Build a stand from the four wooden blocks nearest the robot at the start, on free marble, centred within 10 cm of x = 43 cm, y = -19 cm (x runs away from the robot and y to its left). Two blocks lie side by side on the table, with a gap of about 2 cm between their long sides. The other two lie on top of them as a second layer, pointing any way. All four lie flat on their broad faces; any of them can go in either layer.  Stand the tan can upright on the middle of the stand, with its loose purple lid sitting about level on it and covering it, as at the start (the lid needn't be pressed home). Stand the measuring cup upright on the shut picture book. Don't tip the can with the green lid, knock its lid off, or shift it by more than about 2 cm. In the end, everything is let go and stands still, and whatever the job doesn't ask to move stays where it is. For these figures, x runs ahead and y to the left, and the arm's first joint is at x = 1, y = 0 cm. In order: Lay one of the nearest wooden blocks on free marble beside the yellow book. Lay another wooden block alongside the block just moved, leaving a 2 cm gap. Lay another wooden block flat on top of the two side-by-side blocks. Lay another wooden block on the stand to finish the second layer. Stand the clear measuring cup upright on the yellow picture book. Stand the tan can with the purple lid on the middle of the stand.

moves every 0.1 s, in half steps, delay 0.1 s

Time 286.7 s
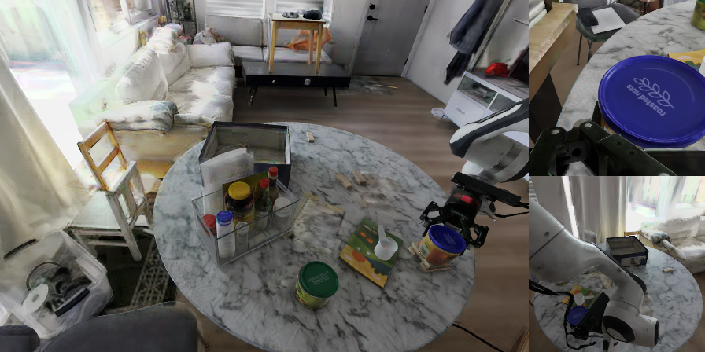C540 R626638347439541433426501568084e646525313

R497514505
R497514505
R497512505
R497512505
R497512505504500499514
R497512505
R497514505
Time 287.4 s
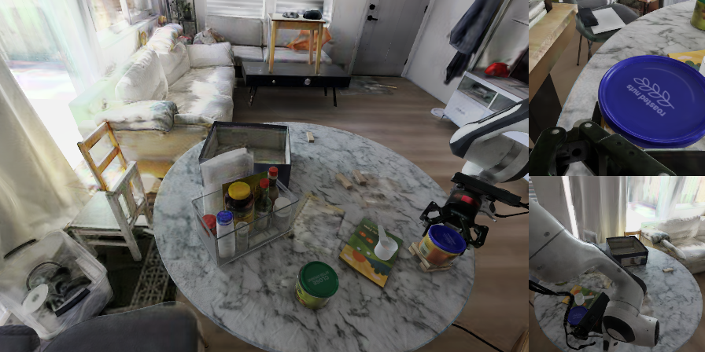C540 R626638347439541433426501568086e646525313

R497512503
R496502501
R497492503
R499486502
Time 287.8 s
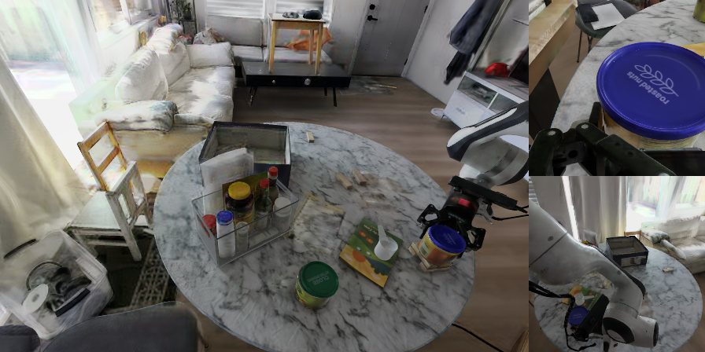C540 R626641347439542433426501567088e646526314

R499488502
R499488498
R499488496
R502486501
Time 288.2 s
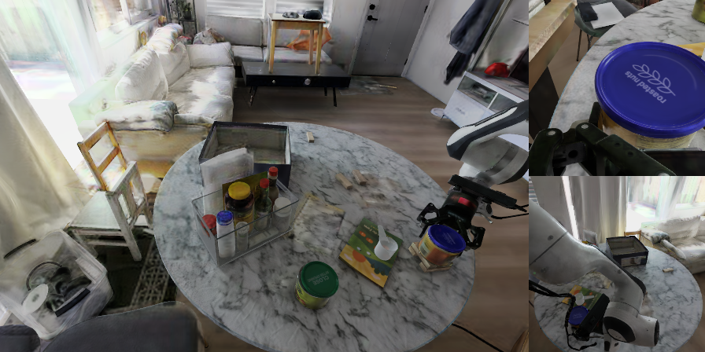C540 R626641348439543433426500567088e646526314

R508486506
R520480517
R532478528
R542470542
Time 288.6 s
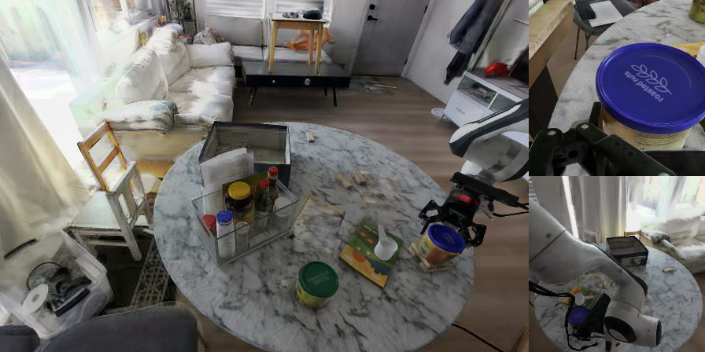C540 R627639350439544434427499568088e647526313

R550466547494498502500
R551460549492498500500
R551462549491496499500
R545458545491496499500
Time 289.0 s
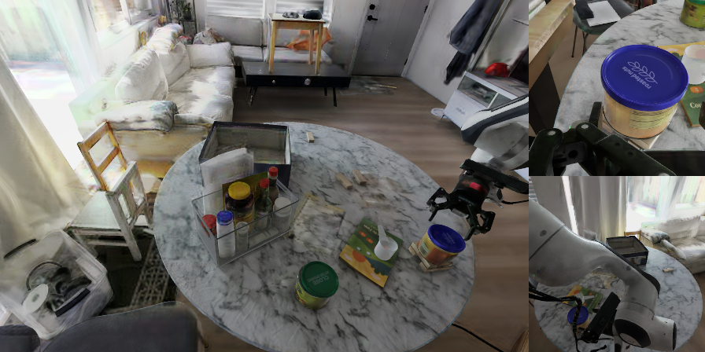C540 R634632357437544436427497569088e651526314

R540456542491496499500
R527472527491496497500
R515490514491496497500
R506504505491496497500
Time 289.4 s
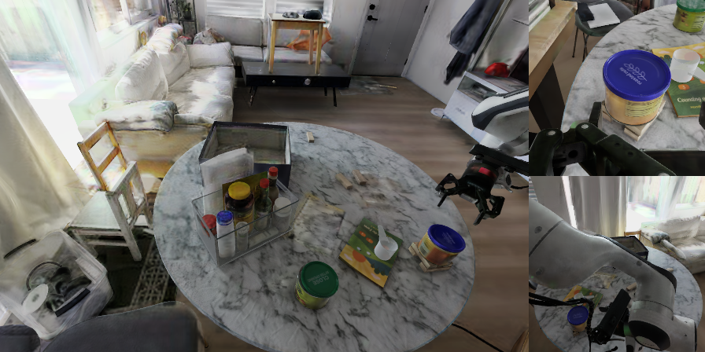C540 R640625363437544436427497569088e655528315

R501510498489496499500
R501512496489496499500
R499510496493498498500
R500508500
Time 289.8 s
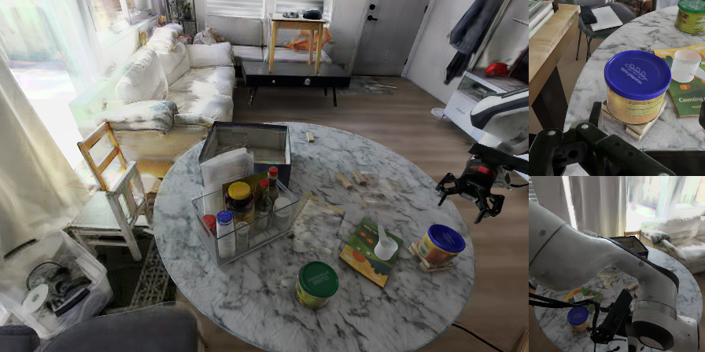C540 R640625364438543434427499568088e655530316

hold
R500494500
R500494500
R499494498
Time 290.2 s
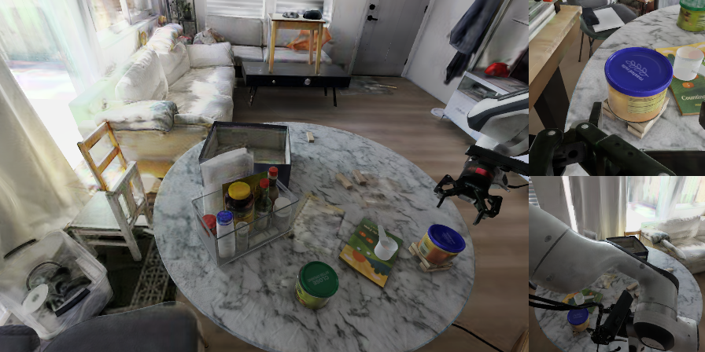C540 R640626364439542433426500567088e655532316

R499496496
R499496496
R499496496
R499496496
R499496496
R499496496
R499498496
R499498496
R499500496
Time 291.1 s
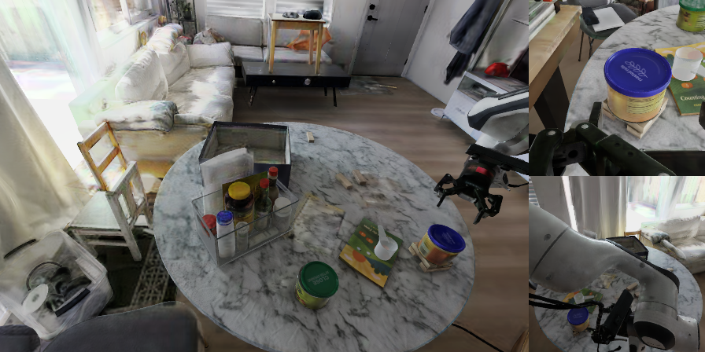C540 R640626364439542433426500567088e655532316

hold
hold
hold
hold
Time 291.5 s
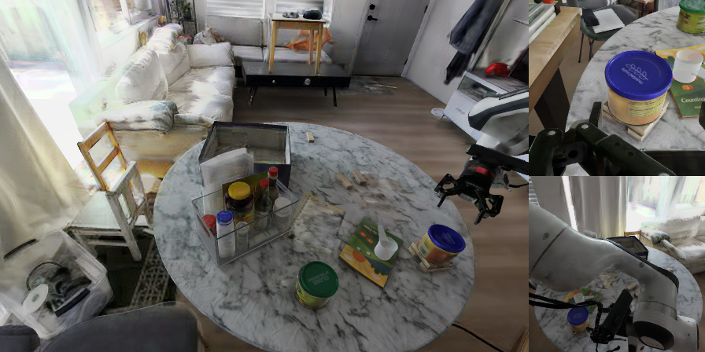C540 R640625363439542433426500568088e655531316

R502504501
R501504502
R501504502
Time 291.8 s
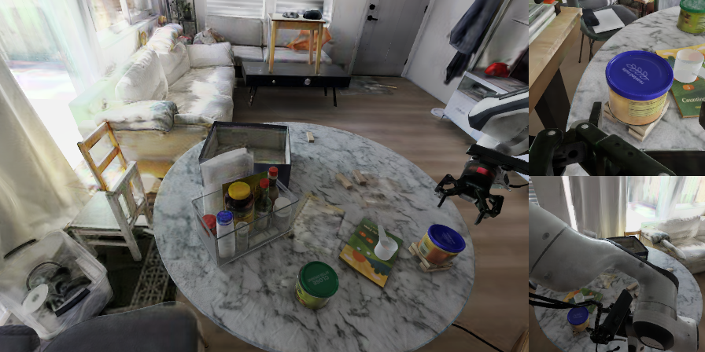C540 R640625363439542433426501568088e655531316

done
